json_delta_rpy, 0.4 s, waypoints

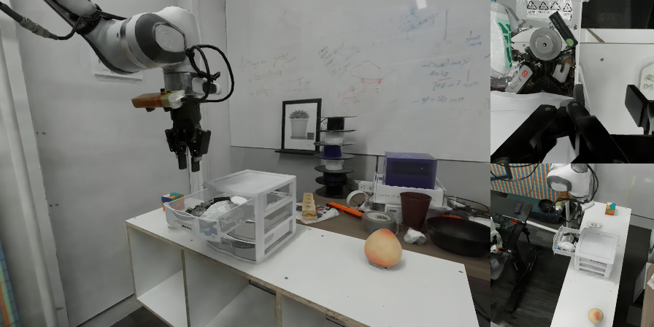R 586 88 223, 0 3 -100, -6 100 3, 45. Camera 220 -402 335, 75 63 -18, 64 -77 -3

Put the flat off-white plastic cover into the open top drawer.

{"arm": {"position": {"x": 40.1, "y": 108.8, "z": -50.5}, "rotation": {"roll": -2.0, "pitch": -0.1, "yaw": -0.9}}}
